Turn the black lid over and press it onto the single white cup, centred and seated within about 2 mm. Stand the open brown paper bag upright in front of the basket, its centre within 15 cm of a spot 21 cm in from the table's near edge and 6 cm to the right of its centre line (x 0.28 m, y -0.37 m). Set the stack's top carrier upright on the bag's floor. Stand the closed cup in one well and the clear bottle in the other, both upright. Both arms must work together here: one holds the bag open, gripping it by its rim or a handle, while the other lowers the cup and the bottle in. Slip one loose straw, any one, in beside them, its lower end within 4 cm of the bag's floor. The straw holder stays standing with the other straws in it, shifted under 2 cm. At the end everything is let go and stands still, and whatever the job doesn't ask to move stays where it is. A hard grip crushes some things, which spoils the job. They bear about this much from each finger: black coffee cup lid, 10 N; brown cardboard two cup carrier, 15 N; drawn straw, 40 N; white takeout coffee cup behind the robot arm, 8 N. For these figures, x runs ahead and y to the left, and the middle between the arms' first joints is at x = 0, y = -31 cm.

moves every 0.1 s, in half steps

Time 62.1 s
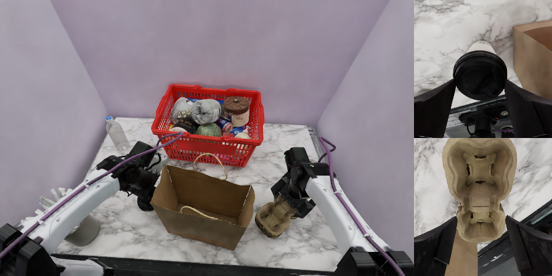C550 R579680327525596516561497421080 L453678336513595528591501458077

R499492503 L496516489492500503500
R499494503 L496516489493500505500
R499496503 L496516489491500505500
L494516489491500505500
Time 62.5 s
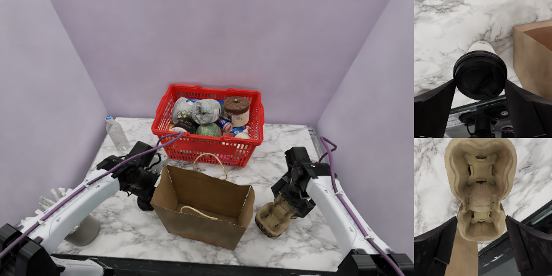C550 R579679328525595517561498421080 L453678336513595528591501458077

L496516489492500503500
L496516489492500503500
L496516489492500503500
R501522508503502501500 L497512492494500502500
R503542516506504500500 L499508496497500503500
R503542516504502501500 L499508496
R503554503 L498506494
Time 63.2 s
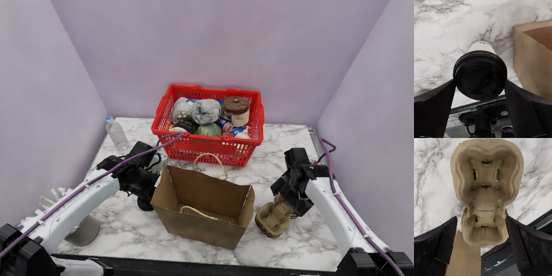C550 R579681330525595521561502421080 L453678336513595528591501458077

R504554499 L498502494
R502560489492502501500 L497498492
R502558482490502501500 L497494492
R502552480488502502500 L497492492
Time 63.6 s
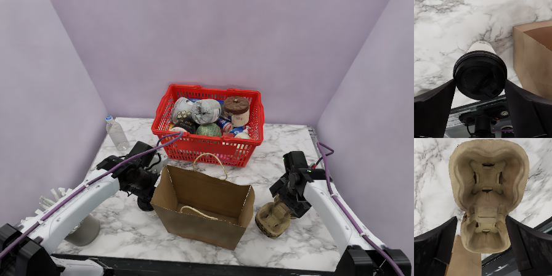C550 R579685331525594522561503421080 L453678336513595528591501458077

R502546480487502500500 L500490494
R502538482488502502500 L501484496
R500534483490502501500 L499478496
R500532483490502501500 L501478496
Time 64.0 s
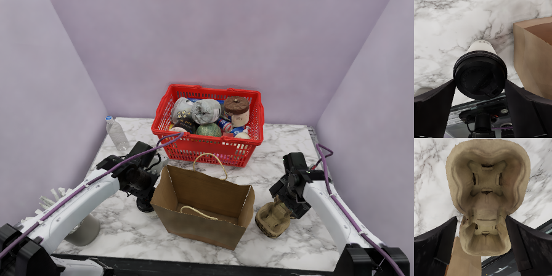C550 R579686330525594522560502420080 L452678334512596526591501458077

R500532481490502501500 L503474503502500499500
R500532481490502501500 L507468513507500495500
R500528483490502501500 L510466518509500495500
R501518491494502500500 L511466519509500495500
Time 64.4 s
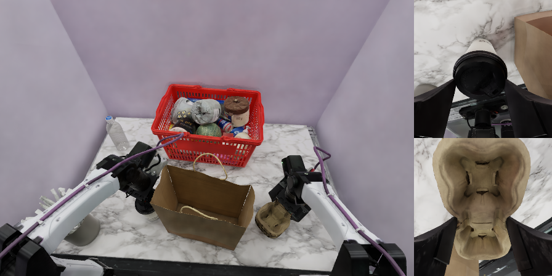C550 R579690328525595518560499420080 L451678333511597524591501458077

R499506498 L510466522511500496500
L510470522511500496500
L509472520509500497500
L509472520509500497500
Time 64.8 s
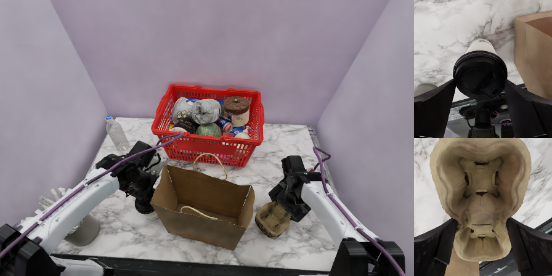C550 R579691328525595517560499420080 L452677333511596524591501458077

L511472519509500495500
L510476518509500495500
L506486511506500498500
L502496506
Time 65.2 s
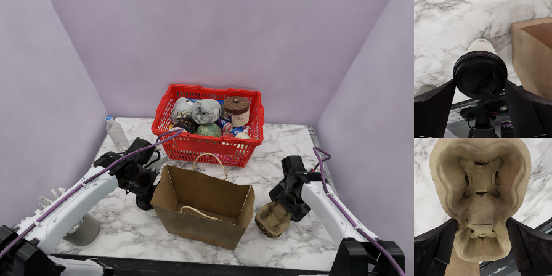C550 R579691328525595517559499420080 L452674335512595527591501458077

L501498504
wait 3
R500500500500500500495
R500500500500498500495
R502500499500500500492
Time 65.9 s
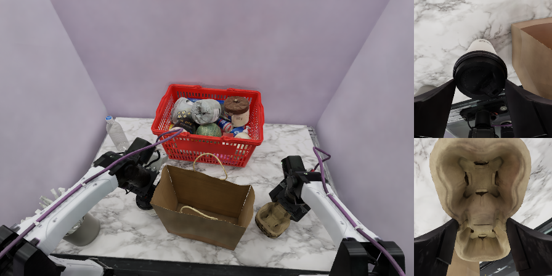C550 R579691328525595517559499420075 L453674335512595527591501458077

R500498500500498500492
R500498500500498500492
R500498500500498500492
R500498500500500500492
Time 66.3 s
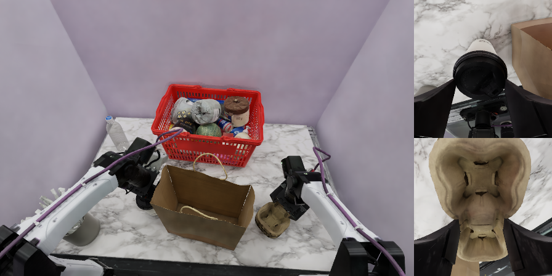C550 R579691328525595517559499420064 L453674335512595528591501458077

R500498500500500500492
R500498500500500500492
R500498500500500500495
R500498500500500500495
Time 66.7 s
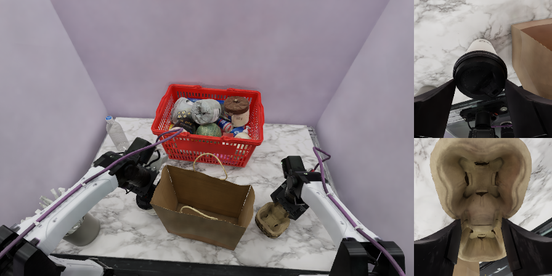C550 R579691328525595517559499420061 L453674336512595528591501458077

R500498500500500500506
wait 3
R499472485494500500500
R500448470485500501500
R499422473487494500500
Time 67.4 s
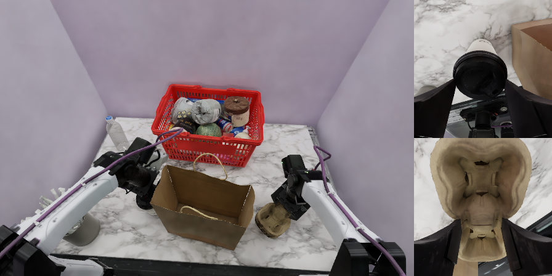C550 R579688327525596514560496420061 L453674336512595528591501458077

R500406483492488501500
R495392491502474499500
R489378498511464500500
R483380495515454499500
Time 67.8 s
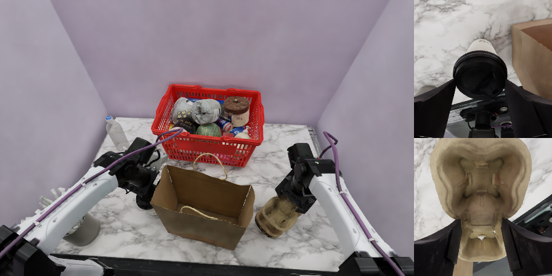C550 R580675327525595517565497424061 L453674336512595528591501458077

R478388491517448500500
R471404485515444499500
R467412484513442500500
R466416489514442497500
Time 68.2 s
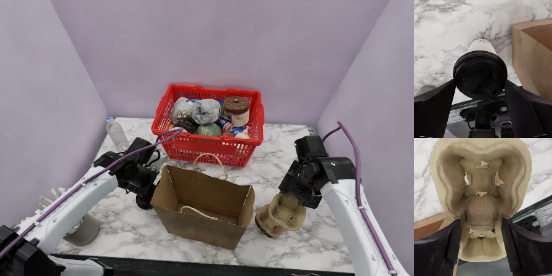C550 R578659326521593530581501441061 L453674336512595528591501458077

R466416489516442498500
R466418487518440496500
R464418487518440498500
R460418489520440497500
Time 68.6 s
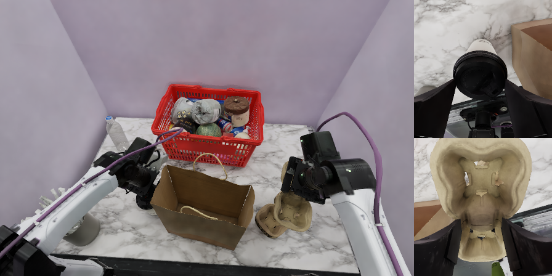C550 R574646324513589543594503466061 L453674336512595528591501458077

R458420489518440498500
R455422488518440498500
R453422487519440500500
R450424486520440502500
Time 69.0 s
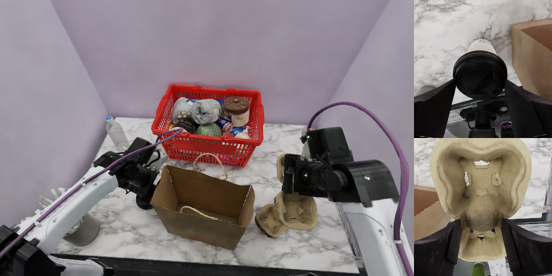C550 R569635323503585552600502492061 L453674336512595528591501458077

R447424483520440503500
R441424483521438505500
R437426484522438507500
R433430484520438510500
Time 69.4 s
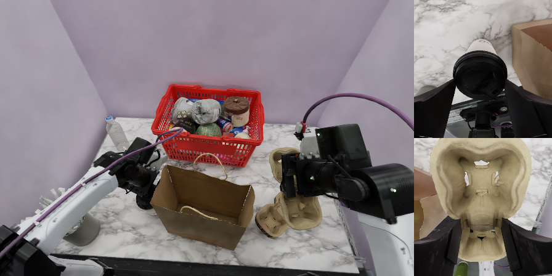C550 R563624320488580559598502518061 L453674336512595528591501458077

R430434487520438510500
R426438488519438512500
R422442490518438515500
R418446491519438517500
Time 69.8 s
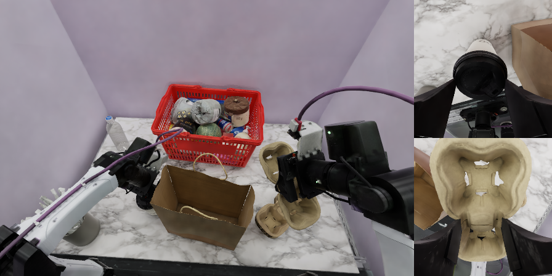C550 R555616317469574560591503542061 L453674336512595528591501458077

R416446490519438519500
R416446490522438520500
R414446490522440520500
R414448490523440522500
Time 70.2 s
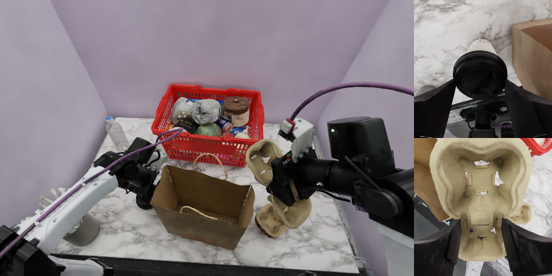C550 R546610315451567555577504564061 L453674336512595528591501458077

R410448492524440521500
R409452494526440520500
R406450497529440522500
R406458497526442520500
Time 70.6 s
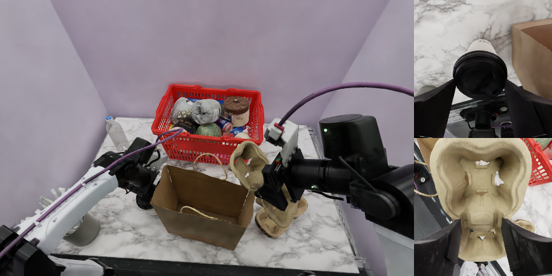C550 R536607312435561545559503581061 L453674336512595528591501458077

R411468500521448518500
R422476502516456515500
R431484503511464513500
R438490505508470512500
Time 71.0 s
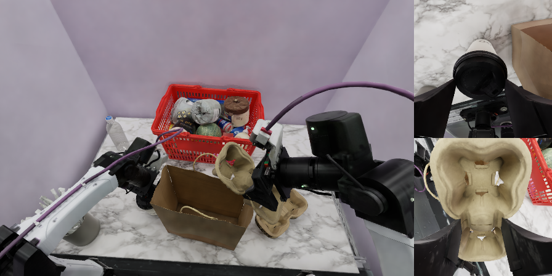C550 R529606311426557537545501589061 L453674336512595528591501458077

R442492504508472510500
R448492504506476511500
R451492507505478509500
R453492506505478509500
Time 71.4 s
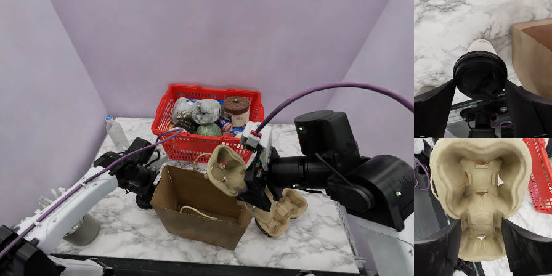C550 R524607310424557531538501593061 L453674336512595528591501458077

R453492504505478509500
R455490503506478511500
R460486501506482511500
R467486503506484511500
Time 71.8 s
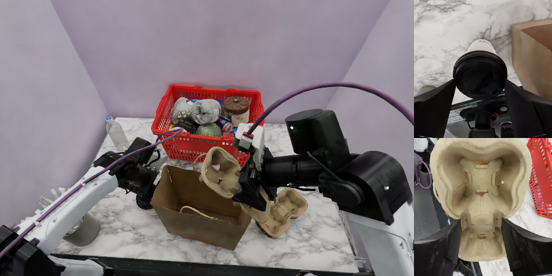C550 R522607310422557527534501594061 L453674336512595528591501458077

R470486504506486511500
R472486506506488511500
R472486506506488511500
R472486504504488511500
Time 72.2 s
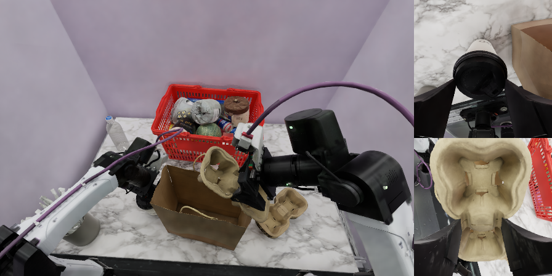C550 R521607310421556526532501595061 L453674336512595528591501458077

R476488504503490509500
R482494504502494506500
R490498501
hold
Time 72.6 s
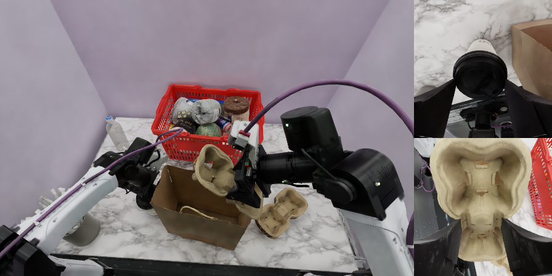C550 R518606311418553524528500596061 L453674336512595528591501458077

hold
hold
R504500499
R504500499
R504500499
R504500499
R504500499
R504500499
hold
R504500499
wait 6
R491514510499504492500
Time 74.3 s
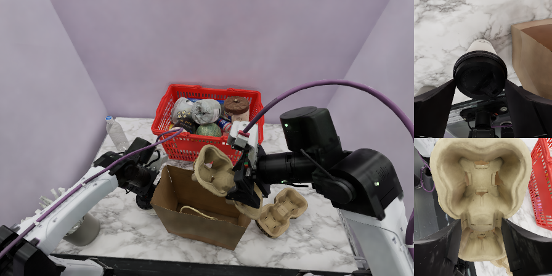C550 R518606311419553524528500596061 L453674336512595528591501458077

R477526519498508484500
R461540520496506478500
R452548526494506477500
R453554529493506475500
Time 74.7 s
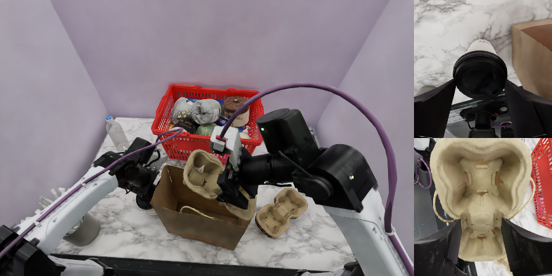C550 R513610311423560523528499596061 L453674336512595528591501458077

R458552526496506476500
R466552523498504475500
R473556518498504475500
R479560518498504475500
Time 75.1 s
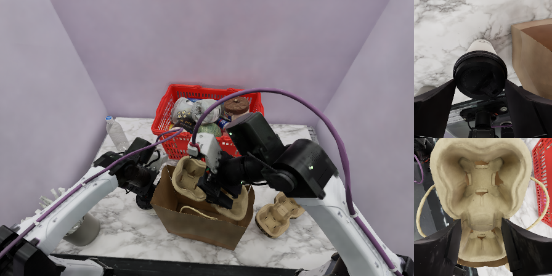C550 R506620314432570521528498596061 L453674336512595528591501458077

R481566517498504475500
R483574517497502473500
R481582519497502473500
R478586523499502475500
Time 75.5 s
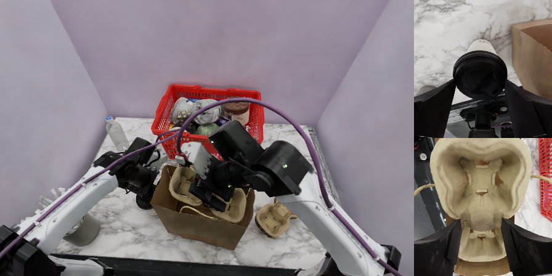C550 R505629315442579520528497596061 L453674336512595528591501458077

R478586523500502477500
R476586523503502480500
R475588526504502482500
R476594523504502482500
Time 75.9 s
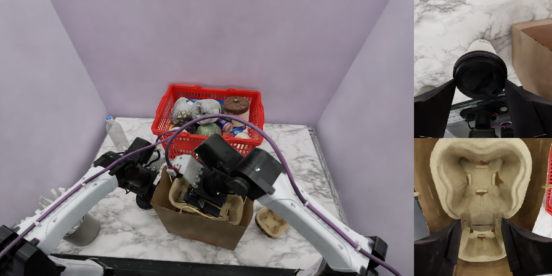C550 R504642315451585518528496596061 L453674336512595528591501458077

R476598523503502484500
R476600523504502486500
R476600523502502489500
R476598523503502490500
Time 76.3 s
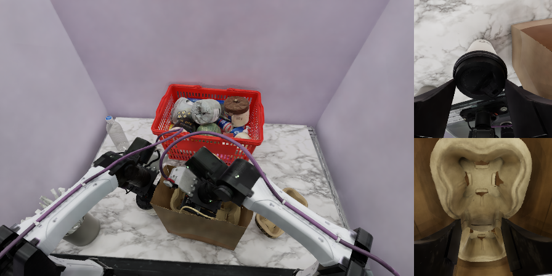C550 R503654316458589517528494596061 L453674336512595528591501458077

R476598521503500490500
R478600521503500490500
R479602518502500493500
R483602517502500493500
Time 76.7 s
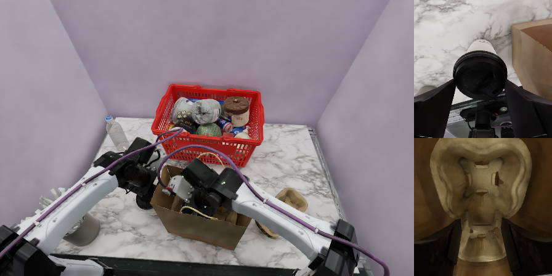C550 R502670318464592516527494596061 L453674336512595528591501458077

R485602516502500493500
R486600514502500493500
R487598511502500493500
R490572508
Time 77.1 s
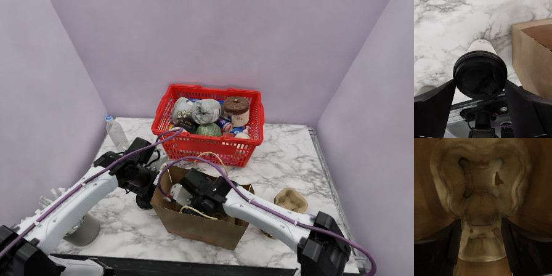C550 R502684318469594514527494596061 L453674336512595528591501458077

R490562508501500496500
R492556507
R494548506
R501554502500500494500
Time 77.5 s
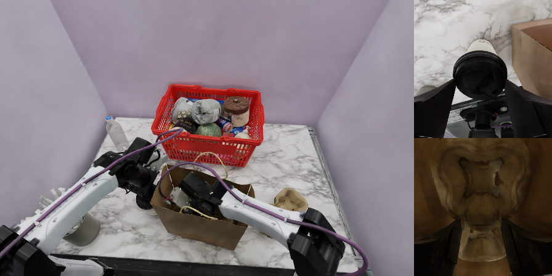C550 R501690319469594515527494596061 L453674336512595528591501458077

R501550502
R501544502
R502544499
R500542500
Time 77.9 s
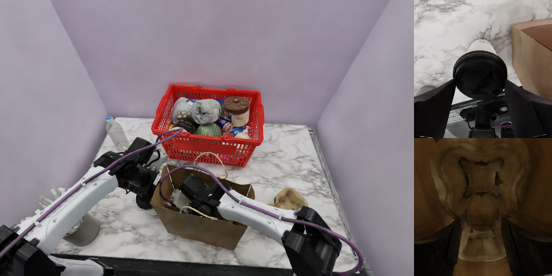C550 R501694319470594515528494596061 L453674336512595528591501458077

R500540500499500496500
R502540499498500494500
R503538497497500492500
R507538495497500492500
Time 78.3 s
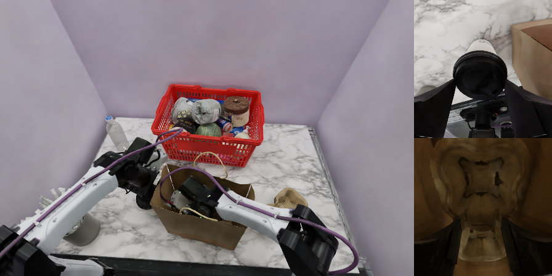C550 R501697319470594514528494596061 L453674336512595528591501458077

R511538494497500492500
R508534493497500492500
R509528495498500494500
R505524496
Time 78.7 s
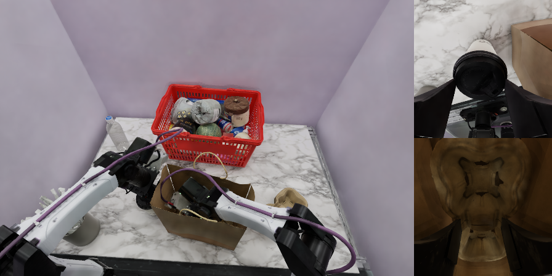C550 R501699319471595514528495596061 L453674336512595528591501458077

R505522496
R505522496
R505520496
R507520495
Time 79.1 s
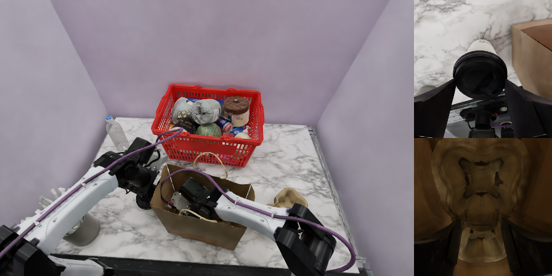C550 R501699319471595514528494596061 L453674336512595528591501458077

R507518495498500494500
R507518495498500494500
R509512495498500494514
R510506492497500492508
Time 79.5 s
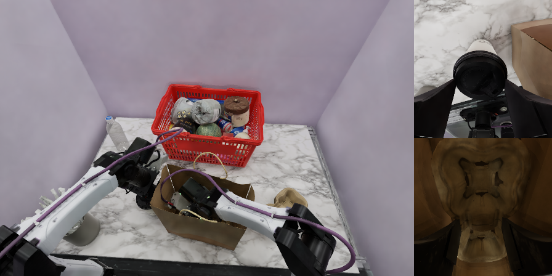C550 R501700319472595514528494596067 L453674336512595528591501458077

R515504488495500491505
R518492485495500491500
R514468486496500495500
R511448488497500497500
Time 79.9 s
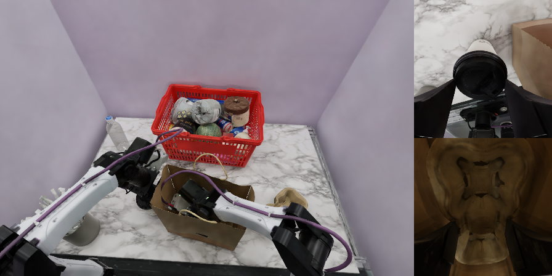C550 R502701319474596513527494596069 L453674336512595528591501458077

R504428492499500503500
R496408499503500508500
R489414504506500511500
R489424504507500513500
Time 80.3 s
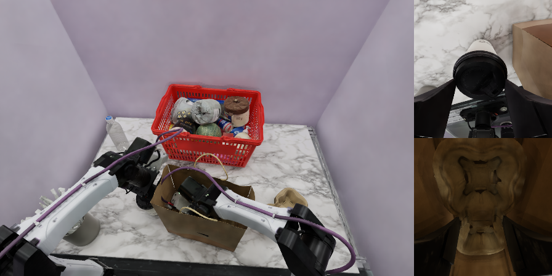C550 R503696318475596512527495596069 L453674336512595528591501458077

R492442501503500509500
R494452500503500508500
R492454501503500508500
R491454503503500509500
